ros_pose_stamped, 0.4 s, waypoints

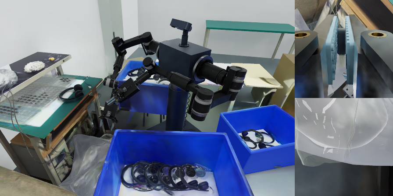R 557 -169 -180, 45 19 -87, 69 -69 21, 82. L 535 -66 113, 78 -27 -56, -3 -91 40, 6. Camera 852 823 775, -47 -68 -56, -83 56 0
right_pose: {position: {x: 0.5569, y: -0.1691, z: -0.1799}, orientation: {x: 0.884, y: 0.394, z: 0.253, w: 0.004}}
right_gripper: {position: 0.0818}
left_pose: {position: {x: 0.5346, y: -0.0662, z: 0.1131}, orientation: {x: 0.879, y: 0.076, z: 0.430, w: 0.193}}
left_gripper: {position: 0.0058}

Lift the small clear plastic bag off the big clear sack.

right_pose: {position: {x: 0.5405, y: -0.1715, z: -0.2497}, orientation: {x: 0.884, y: 0.394, z: 0.250, w: 0.008}}
right_gripper: {position: 0.0844}
left_pose: {position: {x: 0.5363, y: -0.0648, z: 0.1144}, orientation: {x: 0.878, y: 0.077, z: 0.430, w: 0.193}}
left_gripper: {position: 0.0000}
